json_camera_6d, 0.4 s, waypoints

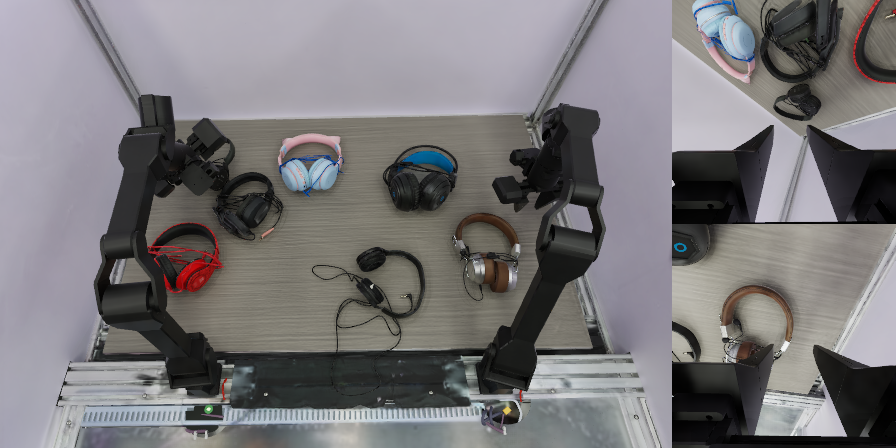R 438 -40 967, 2 60 80, 99 -14 8, 45. L -309 -142 939, 4 -9 99, -76 65 9, 38. Camera 960, -2 -51 -86
{"right": {"position": [0.438, -0.040, 0.967], "rotation": [-0.160, -0.786, 0.598, 0.987, -0.137, 0.083], "gripper": 0.045}, "left": {"position": [-0.309, -0.142, 0.939], "rotation": [0.654, 0.755, 0.042, -0.755, 0.649, 0.093], "gripper": 0.038}}

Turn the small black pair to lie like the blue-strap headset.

{"right": {"position": [0.438, -0.040, 0.966], "rotation": [-0.160, -0.786, 0.597, 0.987, -0.138, 0.084], "gripper": 0.045}, "left": {"position": [-0.285, -0.119, 0.906], "rotation": [0.708, 0.703, 0.069, -0.707, 0.703, 0.081], "gripper": 0.038}}
